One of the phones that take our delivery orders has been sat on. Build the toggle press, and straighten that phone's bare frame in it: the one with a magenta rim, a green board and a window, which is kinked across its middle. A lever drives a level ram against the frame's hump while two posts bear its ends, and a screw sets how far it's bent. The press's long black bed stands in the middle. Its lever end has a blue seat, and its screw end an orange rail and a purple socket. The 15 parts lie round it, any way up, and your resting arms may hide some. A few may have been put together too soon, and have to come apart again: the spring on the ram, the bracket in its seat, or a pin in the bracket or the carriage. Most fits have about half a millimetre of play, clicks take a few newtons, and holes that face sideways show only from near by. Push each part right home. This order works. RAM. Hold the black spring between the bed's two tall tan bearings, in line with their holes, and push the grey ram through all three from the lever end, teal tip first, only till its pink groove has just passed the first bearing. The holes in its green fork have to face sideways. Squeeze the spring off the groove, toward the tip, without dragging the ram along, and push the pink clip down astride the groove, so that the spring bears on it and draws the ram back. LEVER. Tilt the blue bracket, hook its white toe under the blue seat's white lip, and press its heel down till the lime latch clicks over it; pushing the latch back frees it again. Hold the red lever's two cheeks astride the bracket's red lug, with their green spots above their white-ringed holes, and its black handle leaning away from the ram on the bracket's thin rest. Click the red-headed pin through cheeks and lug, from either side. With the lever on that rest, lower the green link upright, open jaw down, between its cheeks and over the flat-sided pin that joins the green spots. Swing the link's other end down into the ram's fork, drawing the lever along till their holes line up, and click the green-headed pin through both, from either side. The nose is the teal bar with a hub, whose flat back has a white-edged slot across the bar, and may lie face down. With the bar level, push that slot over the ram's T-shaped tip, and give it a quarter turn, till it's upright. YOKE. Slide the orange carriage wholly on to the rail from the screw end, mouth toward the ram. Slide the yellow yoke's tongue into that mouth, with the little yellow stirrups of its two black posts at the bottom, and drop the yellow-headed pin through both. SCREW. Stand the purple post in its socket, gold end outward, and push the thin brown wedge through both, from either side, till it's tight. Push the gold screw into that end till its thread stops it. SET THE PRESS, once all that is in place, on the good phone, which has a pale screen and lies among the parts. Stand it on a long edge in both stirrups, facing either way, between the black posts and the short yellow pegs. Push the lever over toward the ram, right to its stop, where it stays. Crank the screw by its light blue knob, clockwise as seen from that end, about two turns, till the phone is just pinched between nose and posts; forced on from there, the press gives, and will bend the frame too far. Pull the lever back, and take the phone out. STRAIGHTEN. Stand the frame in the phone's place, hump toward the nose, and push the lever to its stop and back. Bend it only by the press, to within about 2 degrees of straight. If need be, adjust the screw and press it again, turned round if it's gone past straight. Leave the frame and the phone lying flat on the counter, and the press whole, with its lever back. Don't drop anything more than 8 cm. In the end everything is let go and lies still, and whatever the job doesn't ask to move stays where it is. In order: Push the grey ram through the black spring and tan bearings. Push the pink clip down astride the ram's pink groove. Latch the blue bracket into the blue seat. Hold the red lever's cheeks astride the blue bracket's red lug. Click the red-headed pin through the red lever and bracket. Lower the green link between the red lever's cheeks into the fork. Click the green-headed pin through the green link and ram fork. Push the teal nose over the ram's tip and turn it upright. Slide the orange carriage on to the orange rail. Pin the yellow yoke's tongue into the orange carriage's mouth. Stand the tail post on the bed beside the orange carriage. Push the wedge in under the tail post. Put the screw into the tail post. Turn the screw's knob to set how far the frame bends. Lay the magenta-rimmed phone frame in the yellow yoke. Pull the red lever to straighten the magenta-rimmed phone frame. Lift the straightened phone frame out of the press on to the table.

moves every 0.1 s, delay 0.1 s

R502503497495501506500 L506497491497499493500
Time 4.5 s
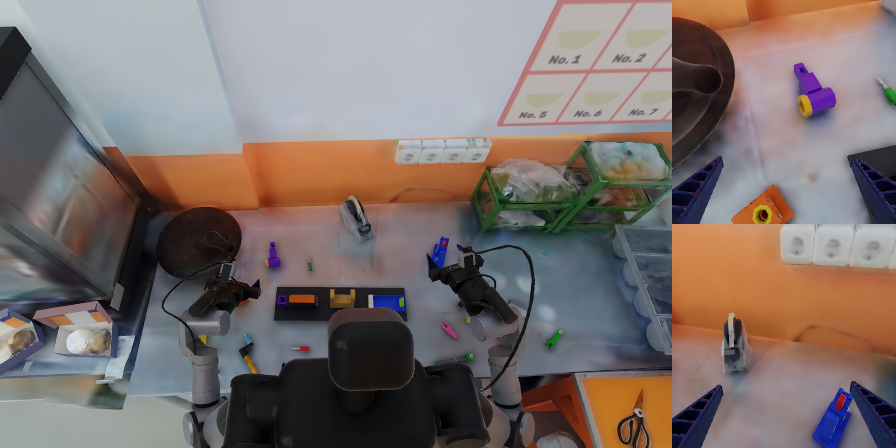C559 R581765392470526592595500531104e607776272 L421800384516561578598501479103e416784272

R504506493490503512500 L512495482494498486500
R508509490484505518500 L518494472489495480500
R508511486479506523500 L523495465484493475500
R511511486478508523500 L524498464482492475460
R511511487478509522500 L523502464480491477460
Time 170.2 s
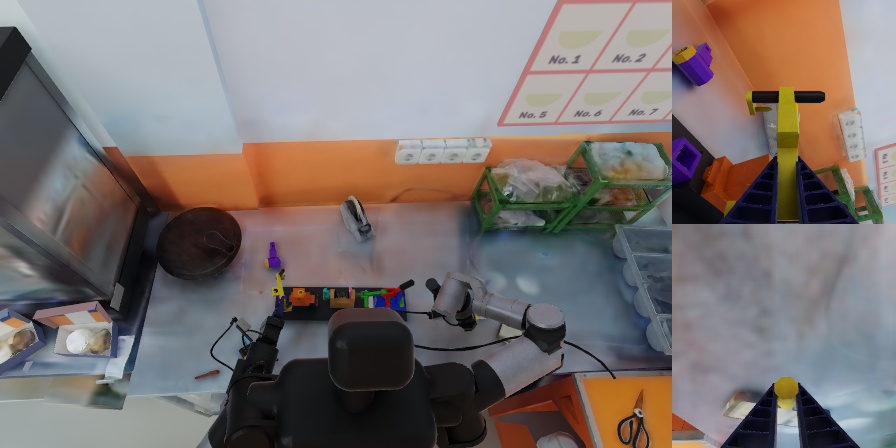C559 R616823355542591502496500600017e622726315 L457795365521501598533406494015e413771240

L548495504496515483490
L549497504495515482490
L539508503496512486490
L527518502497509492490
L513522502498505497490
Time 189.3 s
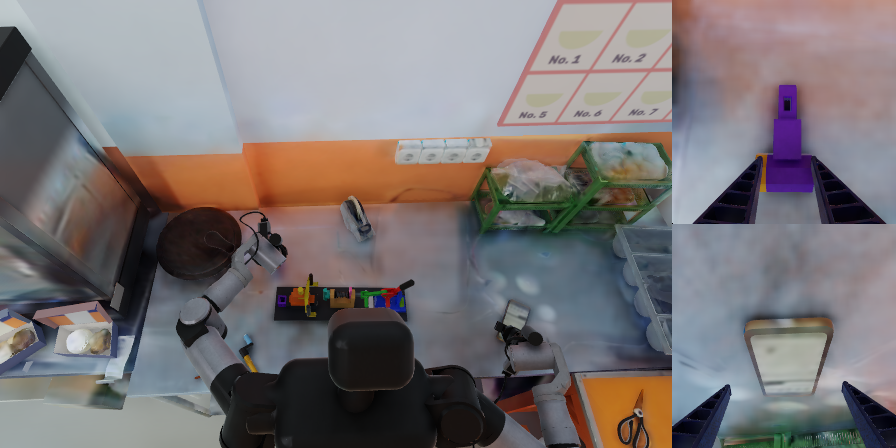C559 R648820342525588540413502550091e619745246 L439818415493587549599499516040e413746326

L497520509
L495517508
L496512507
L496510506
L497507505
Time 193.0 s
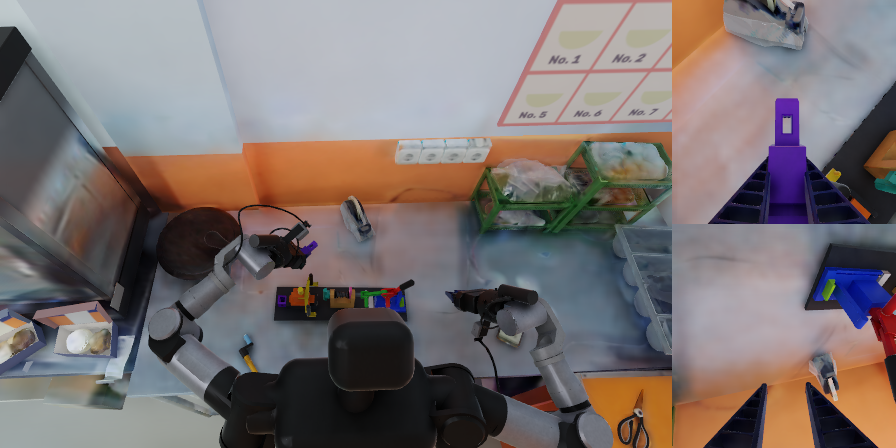C559 R586785365464582545407474473033e629736266 L476784399550574545564503423026e401735318

R453474515507478502500 L540456479508530499490
R455476514507479502500 L540456480508530498490
R458477513508480501500 L534462483507526498490
R460478513508481501500 L527468487505520499490
R455477513509478500500 L520477490504514500490
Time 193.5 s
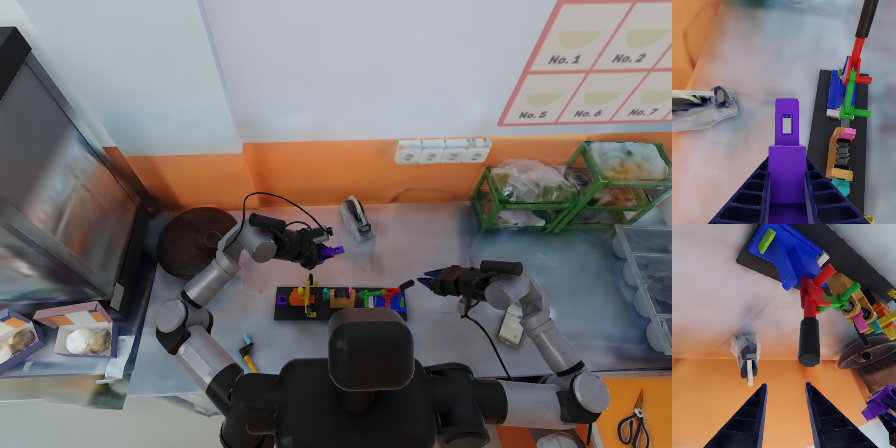C559 R561773372445575536427478435033e630732286 L495764387570568521517513402026e406732324

R452475514510477499500 L515482493503510499490e512501510
R448473514511475499500 L506492496501505500490e507504506
R445472513512472499500 L502496500
R443471513514471498500
R443471513514472497500
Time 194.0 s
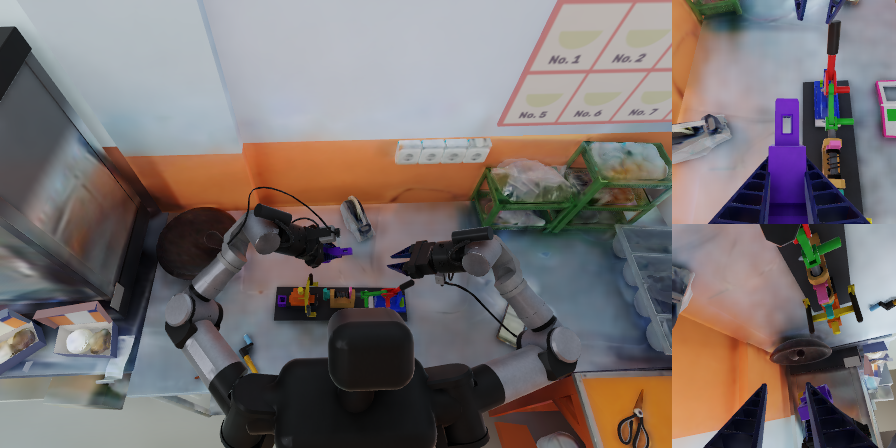C559 R535760379433571521466496406033e622732312 L500758384573567514505516401026e410732328

R451475510512476497500
R458479508510480497500
R471486506507486498500
R479489504505491499500
R491495503503496499500
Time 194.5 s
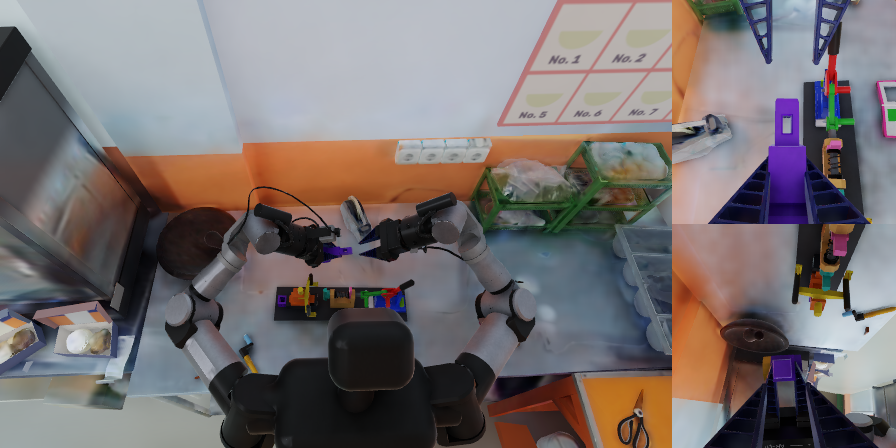C559 R514750383432572510502515401033e604732334 L500758385573567515505516401026e410732328

R496498501
hold
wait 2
R493507500499500501500
R486514501
R485516500
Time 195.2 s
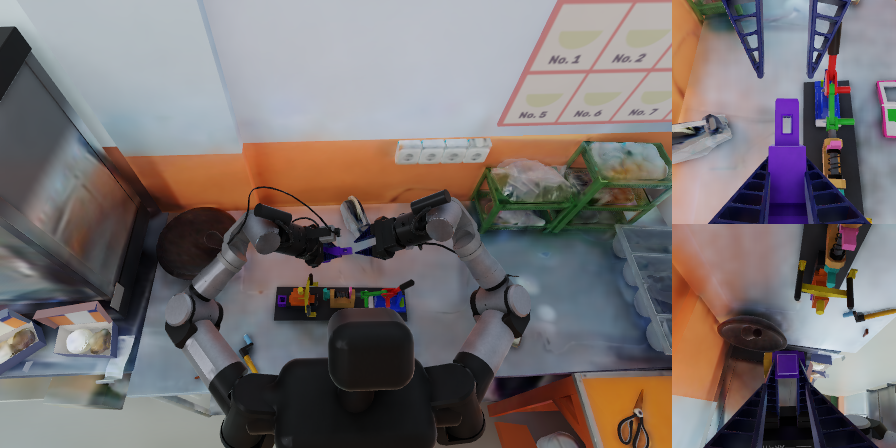C559 R511751384432572509504516401033e601732336 L500758385573567515505516401026e410732328

R487513500500500501500
R490510500
R491509500
R493506500
R495504500
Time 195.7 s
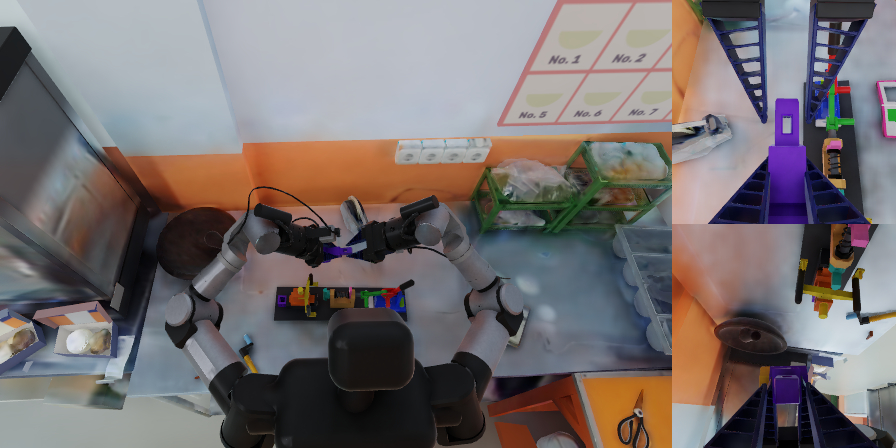C559 R506756385431572509504517401033e599735337 L500758385573567515505516401026e410732328

R497502500500500501467
R499501500500500501467
R500500500500500500482
R500500500500500500482
R500500500500500500482
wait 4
L500500500500500499514
L500500500500500499512
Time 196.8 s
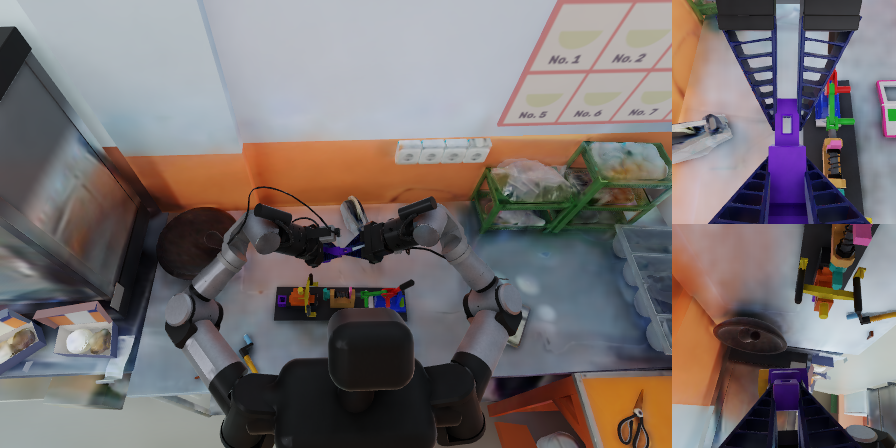C559 R505757385431572509504516401018e598736337 L500758385573567515505516401026e410732328

L500500500500500500510
hold
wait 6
L495495498
L489490497
L483483496
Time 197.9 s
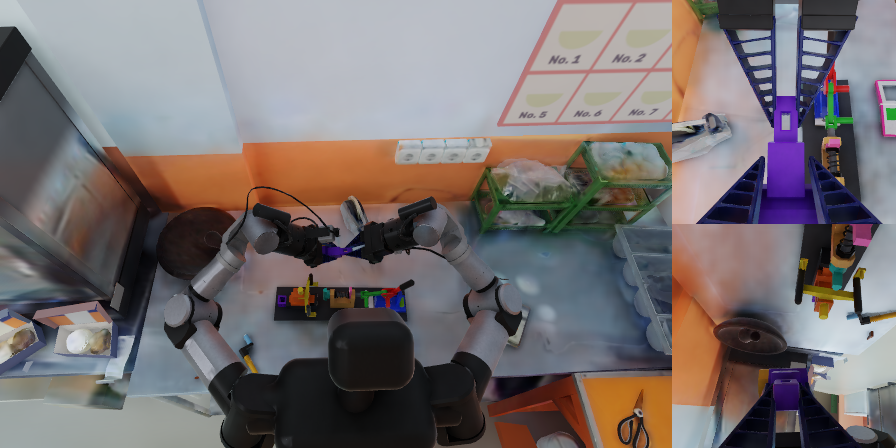C559 R505757385431572509504516401018e598736337 L499757384573567515505516401037e409732327

L478479494499500499500
L473495488489494491512
L470512484480488484512
L468526483476486483506
L470525485477486483500
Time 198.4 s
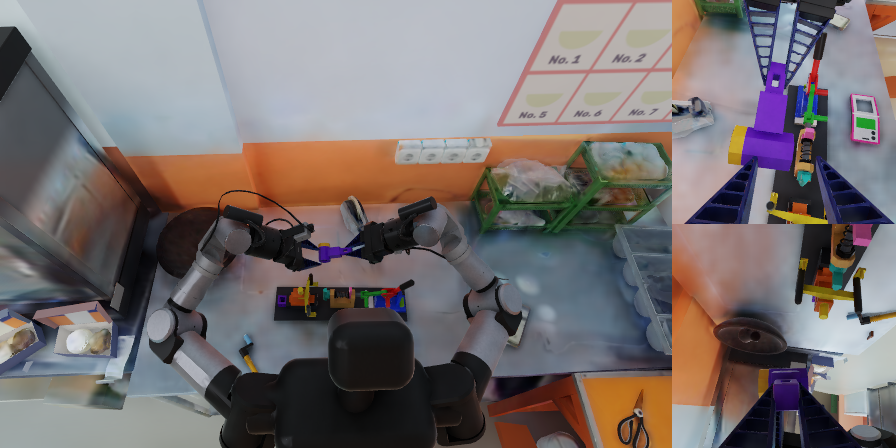C559 R505757385431572509504516401018e598736337 L486755378581558510516495401048e401734318

R497504499504495502490 L471528488477486483500
R494509498507490504490 L470529490477485483500e490530469
R490516497511485508490 L475526494480487485500e495527476
R487518497515482510490 L481521496483490487500
R487521496517483511490 L486515499488493491500
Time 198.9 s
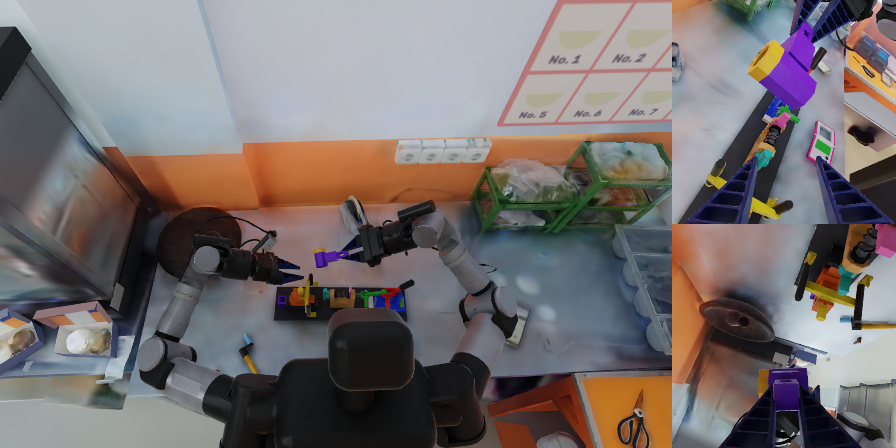C559 R501762383424565506521532408018e597743336 L472768373592538511529451418048e394746304

R486520496518484513490 L490512499491495494500
R486522496518486513490 L495505500496497497500
R486522497519488513490 L498501501
R488518497517491512490 L500498501
R490516497514494510490
